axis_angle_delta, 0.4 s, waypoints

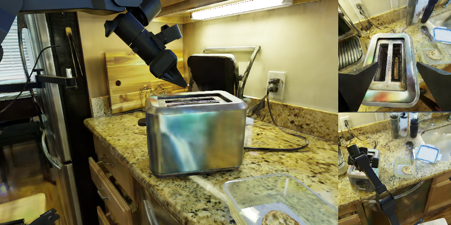R 532 46 253, 63 -29 -72, -46 -88 -5, 86. Camera 202 -380 333, 54 78 -30, 82 -58 -3

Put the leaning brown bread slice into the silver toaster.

position: -0.2 -0.2 1.9; rotation: -0.07 -1.00 -0.01 2.0; gripper: 8.6
